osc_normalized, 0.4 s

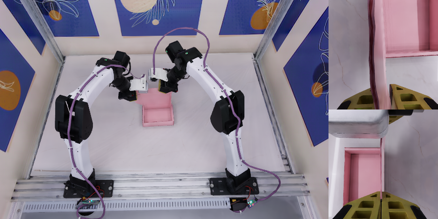R 389 -1 172, -1 55 -84, 100 5 1, 1. L 384 118 126, 6 -36 -93, -100 0 -6, 10. Camera -179 -11 955, 51 -1 -86, -2 -100 0

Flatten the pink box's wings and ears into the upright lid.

[-0.011, -0.001, -0.003, -0.006, 0.014, -0.006, 1.00, 0.004, 0.000, 0.001, -0.001, 0.004, -0.002, 1.00]
